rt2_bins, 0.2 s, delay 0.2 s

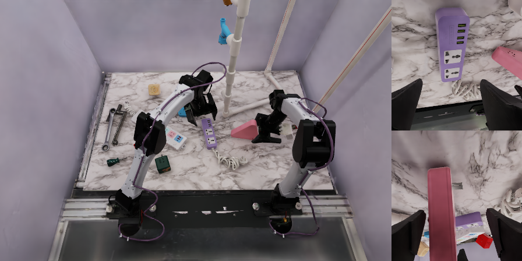R 318 -250 67, -7 17 -98, -98 16 10, 86. L 371 -9 108, 10 -22 -97, 23 -94 24, 80. Camera -168 40 952, 50 -1 -87, -1 -100 0

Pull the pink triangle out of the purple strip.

0 128 128 151 120 129 128 0 128 128 128 128 128 128 20
